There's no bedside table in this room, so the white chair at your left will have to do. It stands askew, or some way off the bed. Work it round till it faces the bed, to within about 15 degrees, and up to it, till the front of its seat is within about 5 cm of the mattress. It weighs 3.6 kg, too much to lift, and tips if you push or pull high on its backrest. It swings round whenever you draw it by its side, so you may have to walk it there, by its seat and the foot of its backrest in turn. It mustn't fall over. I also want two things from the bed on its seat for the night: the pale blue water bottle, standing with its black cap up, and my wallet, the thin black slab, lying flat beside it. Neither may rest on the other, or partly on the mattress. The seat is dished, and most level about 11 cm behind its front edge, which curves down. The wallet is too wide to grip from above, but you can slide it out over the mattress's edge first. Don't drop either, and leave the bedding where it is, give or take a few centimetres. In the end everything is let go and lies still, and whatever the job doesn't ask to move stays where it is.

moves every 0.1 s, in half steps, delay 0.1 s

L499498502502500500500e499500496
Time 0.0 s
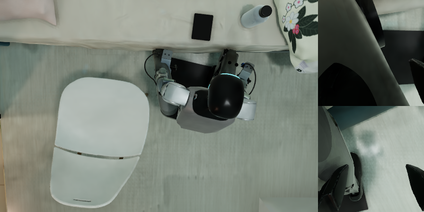C598 R606911241521590537589498454078e589824212 L507909253521591536597485480078e503822228

L495492512511502502500e495500489
L489480525523504501500e490500476
L486464538537508501500e487498462
L487444550550510503500e482496451
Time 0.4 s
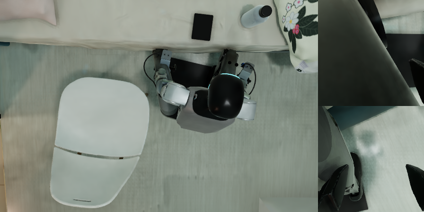C598 R606911241521590537589498454078e589824212 L506907255521587545597488477078e502822224

L491424558558514503500e480492443
L498402560564516501500e479488439
L501384555568516500500e481484437
L505368548570518500500e481480439
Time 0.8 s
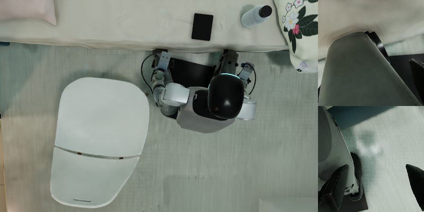C598 R606911241521590537589498454078e589824212 L504892263525567570595499468078e499820213

L511360537568520500500e484476442
L518358523564520501500e487474444
L522364513560518500500e489474451
L522378507551516498500e491476461
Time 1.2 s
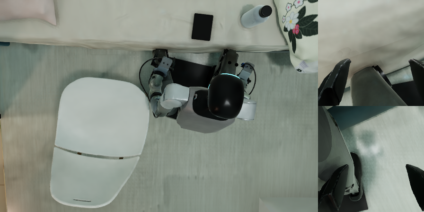C598 R606911241521590537589498454078e589824212 L506870266533538586590513459078e497816204

L521402501539514499500e493480469
L512434499527510500500e495486481
L506466501515506501500e498494490
L500484500506502501500
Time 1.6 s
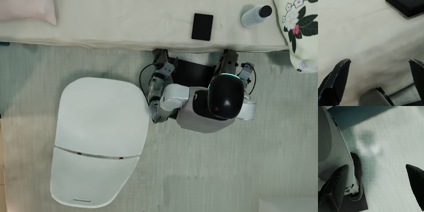C598 R606911241521590537589498454078e589824212 L509858266539522589588519457078e496814199

L498492499
L496494499
L496498499
L495498497
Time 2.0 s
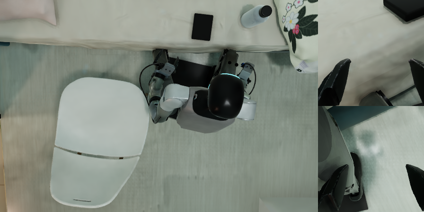C598 R606911241521590537589498454078e589824212 L509857266540521589588520456078e496813199

L495498497
hold
hold
hold
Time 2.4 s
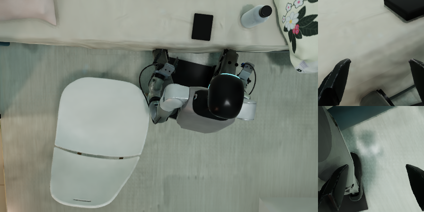C598 R606911241521590537589498454078e589824212 L508857266539522589588520456078e496813198

L496502493498498500500e499498496
L490508474492496502500e499490486
L481516447486494503500e497478472
L472520418479490505500e499466459
L466520391473486506500e500454449
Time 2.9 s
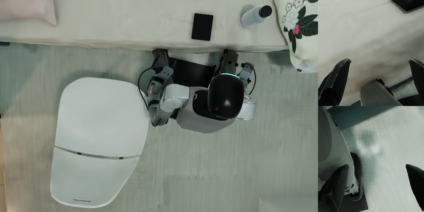C598 R606911241521590537589498454078e589824212 L505859257535530589589519458078e495809193

L461516369467482508500e503440442
L461506359463482511500e505430441
L460494349462480511500e509420444
L464480346462478511500e515414449
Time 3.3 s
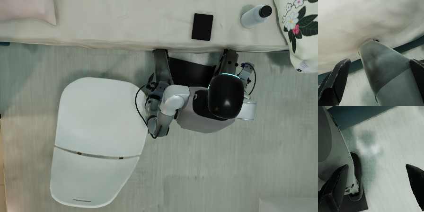C598 R606911241521590537589498454078e589824212 L496861231522552582592517465078e496797184

L470468347462476511500e519412459
L474458354462476513500e523410466
L479452367464478513500e523416476
L485450384468480512500e523424484
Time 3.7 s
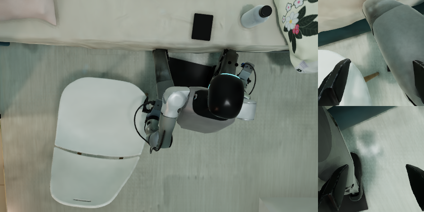C598 R606911241521590537589498454078e589824212 L490854205505571570595518475078e499782177

L492452403472484511500e520436491
L495460425480486509500e518450496
L498474449485492506500e512468499
L501488471490496502500e506484501
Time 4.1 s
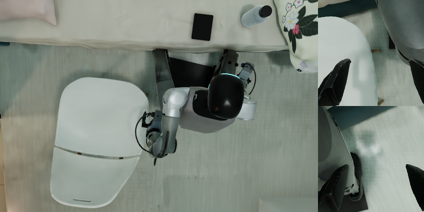C598 R606911241521590537589498454078e589824212 L488847194496579562596521480078e502772175

L501496479492498500500
L500498484494498499500
L500498482494498499500
L498498482494498501500
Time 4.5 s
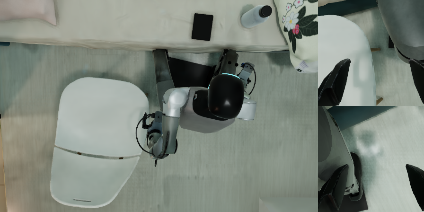C598 R606911241521590537589498454078e589824212 L489846193496579561596520480078e503771175

L498498482494498501500
L497498486
L500500492
L501500496
